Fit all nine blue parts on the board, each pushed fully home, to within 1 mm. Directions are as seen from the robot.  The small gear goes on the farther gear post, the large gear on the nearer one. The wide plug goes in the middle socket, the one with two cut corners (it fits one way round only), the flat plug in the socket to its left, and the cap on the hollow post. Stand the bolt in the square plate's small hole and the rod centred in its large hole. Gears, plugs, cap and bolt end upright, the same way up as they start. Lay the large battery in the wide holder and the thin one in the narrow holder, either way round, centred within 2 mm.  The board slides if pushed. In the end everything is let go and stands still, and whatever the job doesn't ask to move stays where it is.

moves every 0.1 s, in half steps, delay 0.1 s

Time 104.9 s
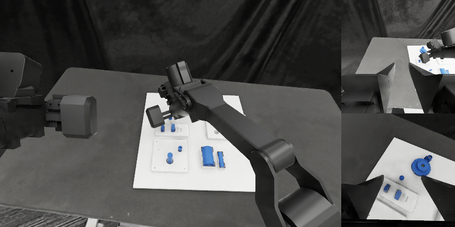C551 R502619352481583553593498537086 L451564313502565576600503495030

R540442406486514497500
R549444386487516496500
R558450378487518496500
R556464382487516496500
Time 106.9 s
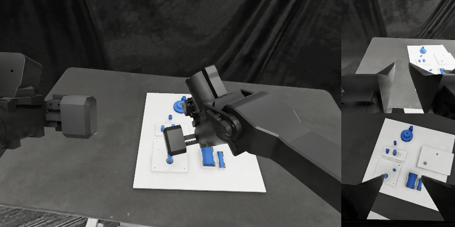C551 R518602318492590544598498520086 L451564313502565576600503495030

done
